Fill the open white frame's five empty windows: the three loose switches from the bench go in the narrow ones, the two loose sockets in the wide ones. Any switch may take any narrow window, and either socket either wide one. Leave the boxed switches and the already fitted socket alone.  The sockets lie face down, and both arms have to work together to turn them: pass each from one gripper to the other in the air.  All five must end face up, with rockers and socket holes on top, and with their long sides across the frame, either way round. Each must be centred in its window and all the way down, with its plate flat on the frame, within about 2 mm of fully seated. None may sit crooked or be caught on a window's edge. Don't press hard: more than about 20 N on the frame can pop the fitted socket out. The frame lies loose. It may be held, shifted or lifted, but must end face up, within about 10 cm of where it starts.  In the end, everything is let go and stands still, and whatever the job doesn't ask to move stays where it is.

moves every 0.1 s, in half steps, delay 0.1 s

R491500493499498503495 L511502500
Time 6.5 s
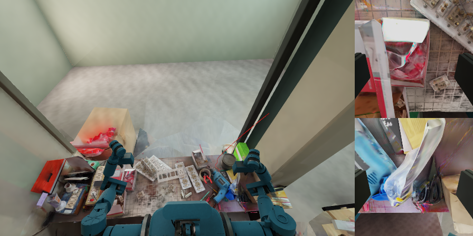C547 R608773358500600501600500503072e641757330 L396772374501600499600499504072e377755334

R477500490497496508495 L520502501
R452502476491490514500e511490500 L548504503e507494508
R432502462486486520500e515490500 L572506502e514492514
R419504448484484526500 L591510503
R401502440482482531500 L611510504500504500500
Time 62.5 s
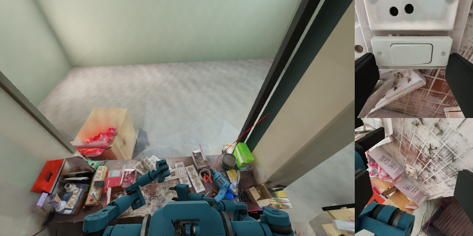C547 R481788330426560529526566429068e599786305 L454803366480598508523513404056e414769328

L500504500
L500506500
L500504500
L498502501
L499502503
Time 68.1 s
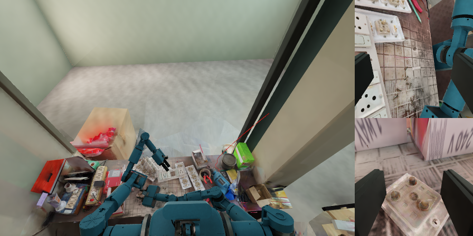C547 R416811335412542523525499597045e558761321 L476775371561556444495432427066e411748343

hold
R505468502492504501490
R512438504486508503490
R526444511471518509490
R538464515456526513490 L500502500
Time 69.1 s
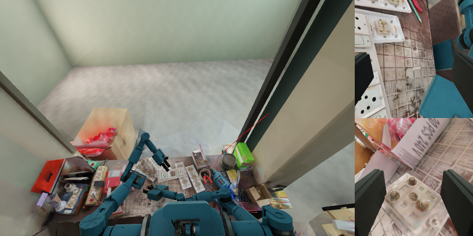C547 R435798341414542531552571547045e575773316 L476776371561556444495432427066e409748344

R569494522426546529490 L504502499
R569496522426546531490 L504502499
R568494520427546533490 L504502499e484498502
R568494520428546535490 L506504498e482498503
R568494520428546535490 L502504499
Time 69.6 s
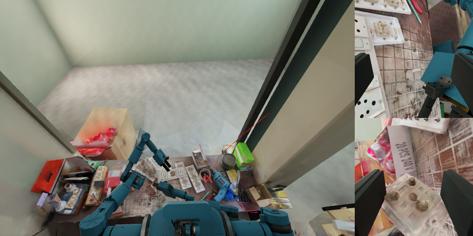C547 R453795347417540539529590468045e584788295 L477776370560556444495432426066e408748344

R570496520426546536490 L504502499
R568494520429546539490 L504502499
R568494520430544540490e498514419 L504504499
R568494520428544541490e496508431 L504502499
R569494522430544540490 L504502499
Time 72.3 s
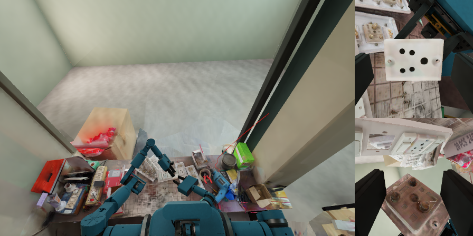C547 R489791357424538553436474428045e582794258 L487784362559557443496431427066e409754340

L510508492e491502499
L506506493e487500501
L501506497
hold
hold
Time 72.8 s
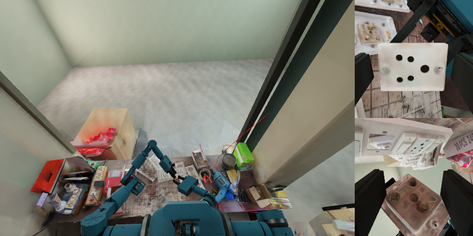C547 R489791357424538553436474428045e582794258 L489785361559557443496431427066e408754340

hold
hold
L501500497
L500502496499498498500
L501502497
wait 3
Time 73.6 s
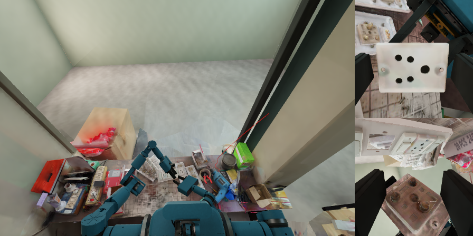C547 R489791357424538553436474428045e582794258 L489786360559556443496431428066e408755339

L500500500500500500483
L500500500500500500483
L500502500500500500492
L500500500500500500493
L500500500500500500493
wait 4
R501500502500500500522
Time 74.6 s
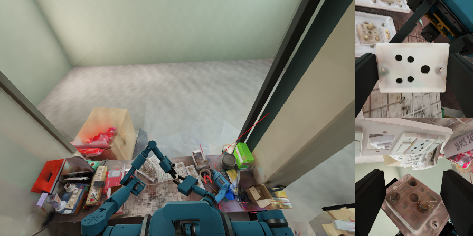C547 R489791357424538553436474428045e582794258 L489786360560556443496431428057e408755339

R500500500500500500522
R500500500500500500515
hold
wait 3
R509496494
R518490486
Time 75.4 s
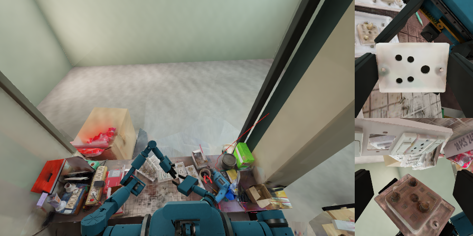C547 R490790357425538554436474428066e585794257 L489786360560556443496431428057e408755339

R549502461e567508478
R575516438e598508449
R565528447
R543526462 L501500502503500503490
R521516481 L498504505513498510490e482496503
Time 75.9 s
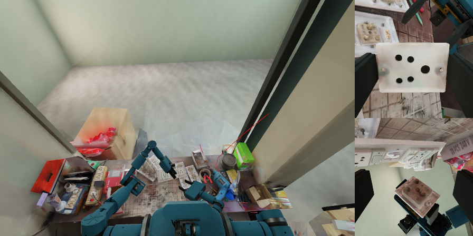C547 R503793346424538553436474428066e598795249 L489786360559557443496432427057e407755340

R506506493 L497506508520496514490e475496503
L492510514530496522490
L492512518539496528490
Re510502509 L493510520542496531490
Re513502510 L494510522543496533490
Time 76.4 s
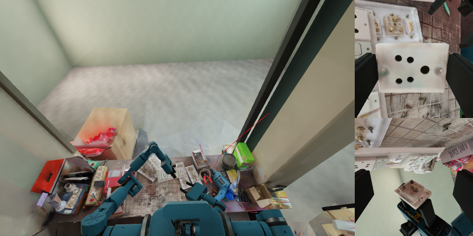C547 R504795345424539553436473428066e601794247 L488789364546582466512456411057e405754341

L494510522545498534490
L493508520545498534490
L495508519541498533490
L495508519540498531490e555514491
L496512517533498524490e556532478
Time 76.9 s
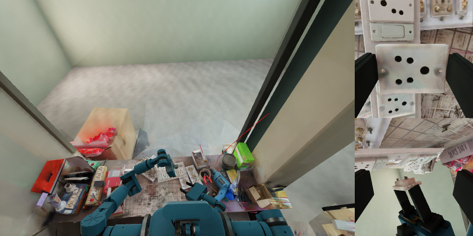C547 R504795345424539553436474428066e602795247 L484791371516599506523502403057e409752342

L502520506522498517490
L498528507513498512490
L497536508507500506490e519538471
L497528503e523546465
L503518497
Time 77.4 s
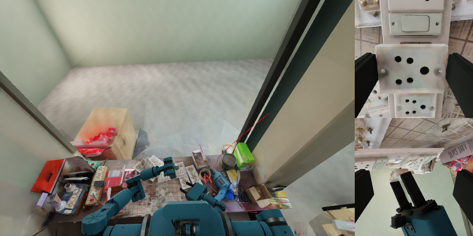C547 R504795345424539553436474428066e602795247 L484799372507598516523514404057e417758338

Re509502507 L502506499
Re509502507 Le504508494
Le504506494
hold
hold
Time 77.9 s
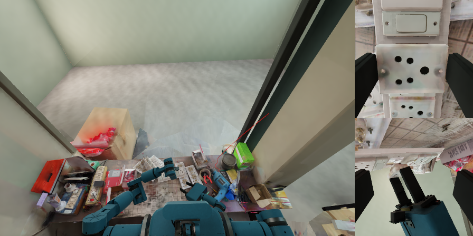C547 R504795345425539553436473428066e603795248 L484799373507598516523514404057e418762335

hold
L503504501503502497490
L503508503502502495490
L501512502
L500512500e514526475
L498508501e519528473
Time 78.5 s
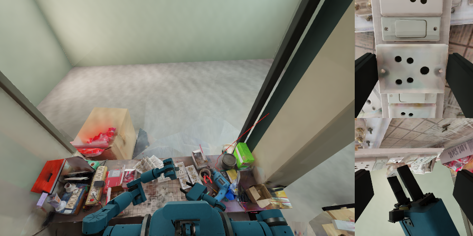C547 R504795345425539553436474428066e603795248 L484801373509598518522515404057e418763334

L503508497
hold
hold
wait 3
L501502502
L501504502
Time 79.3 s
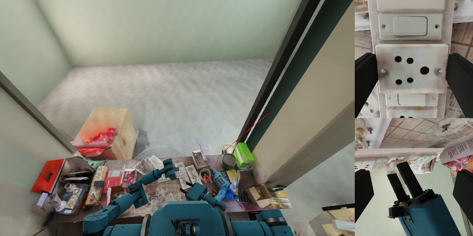C547 R504795345425539553436474428066e603795248 L485802373510598517522515404057e420766331

L498504501e508512486
L500504500e509514486
L504506499
L500506500
hold
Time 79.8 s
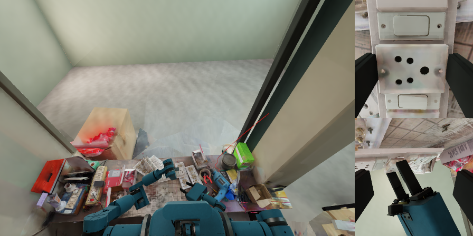C547 R504795345425539553436474428066e603795248 L484803374509598518522515404057e421768329

L500502500
L501504502
L501504502e506510489
L500504500e508512486
L501506497
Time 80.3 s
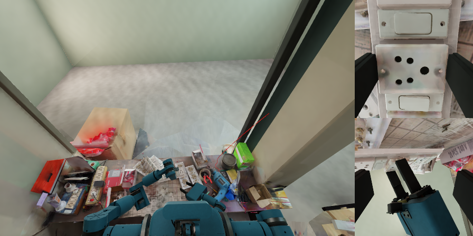C547 R504795345425539553436474428066e603795248 L484804374510598518522515404057e422768328

L498506501
L500506500
L500504500
L500504500
L501504502
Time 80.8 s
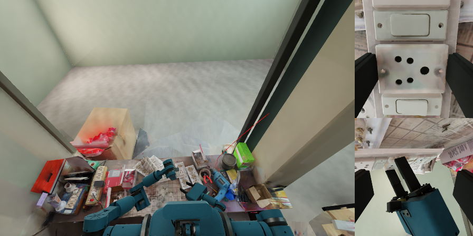C547 R504795345425539553436474428066e603795248 L484805374510598518523515404057e422769327

L498506501
L498506501
L500500500
L500500500
hold
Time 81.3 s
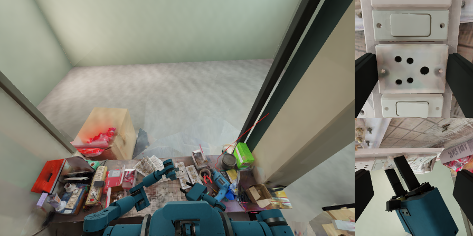C547 R504795345425539553436474428066e603795248 L485805374510598518523515404057e422769327

hold
L500500500500500500516
L500498500500500500516
L499462496500500500508
L495426493
L500402496
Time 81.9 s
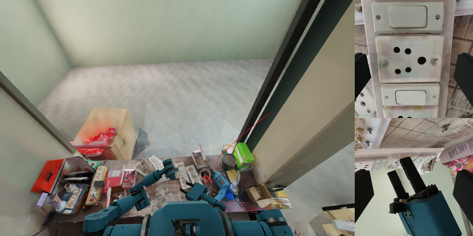C547 R504795345425539553436474428066e603795248 L483799373509598517522515404071e423767329

L501394497
L503420501
L503450503e500464528
L503478501e492478518
L499492503
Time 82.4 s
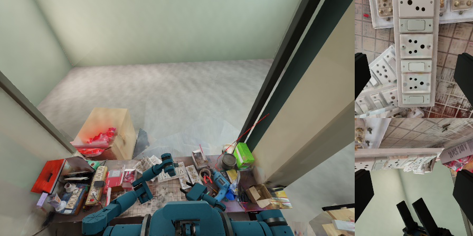C547 R504795345425539553436474428066e603795248 L483781373509598517522515404071e427759335

hold
hold
hold
hold
hold
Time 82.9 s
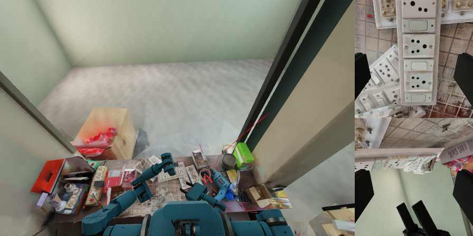C547 R504795345425539553436474428066e603795248 L483781373509598517522515404071e427758336

hold
hold
hold
hold
hold
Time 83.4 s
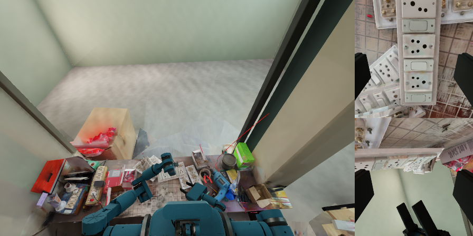C547 R504795345425539553436474428066e603795248 L483781373509598517522515404071e427758336

hold
hold
hold
hold
hold
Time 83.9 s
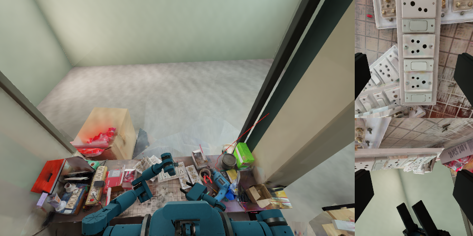C547 R504795345425539553436474428066e603795248 L483781373509598517522515404071e427758336

done
